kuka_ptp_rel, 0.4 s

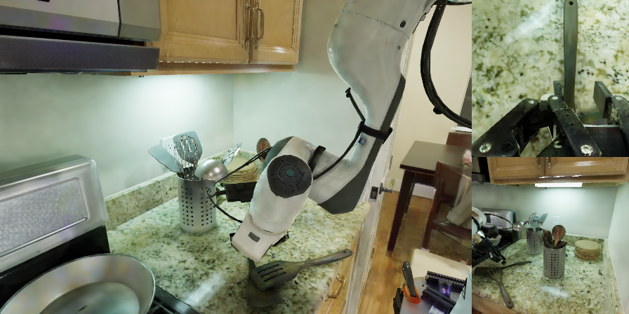R joints 7 10 8 -148 -90 151 -40, 457 67 56, 43 -38 -82, -65 -76 1, 39. Camera 131 558 495, 59 -75 -32, -78 -62 1

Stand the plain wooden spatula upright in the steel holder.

PTP_REL {A1 0.13, A2 3.83, A3 0.24, A4 1.82, A5 -2.00, A6 -1.20, A7 3.82}
GRIP(38.4)
